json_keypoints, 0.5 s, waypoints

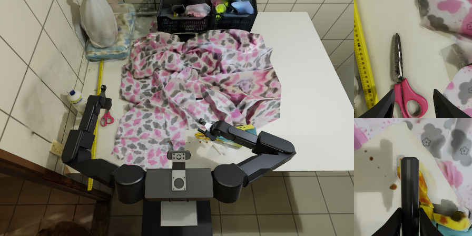R 335 -180 83, 19 28 -94, 84 -55 0, 21. L 532 449 111, 41 -5 -91, -13 -99 -1, 46. Camera -144 13 1210, 46 -1 -89, -1 -100 0
{"right": {"points": [312.7, -214.2, 196.2, 318.3, -169.1, 83.3, 352.2, -191.4, 83.4]}, "left": {"points": [483.1, 454.5, 220.2, 528.1, 416.0, 110.7, 536.6, 481.7, 111.2]}}

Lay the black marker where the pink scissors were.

{"right": {"points": [308.7, -215.6, 199.4, 322.4, -175.4, 86.8, 339.2, -186.2, 86.7]}, "left": {"points": [474.9, 452.8, 248.6, 522.1, 414.2, 140.0, 530.4, 480.1, 140.5]}}
